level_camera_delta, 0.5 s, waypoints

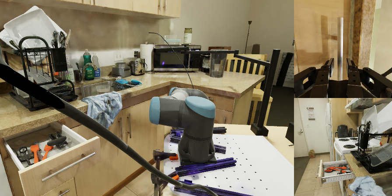R 426 470 1430, 58 -50 65, -33 -87 -37, 26. Camera 370, 0 31 95, 100 0 0

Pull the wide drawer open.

R509489509500500500500
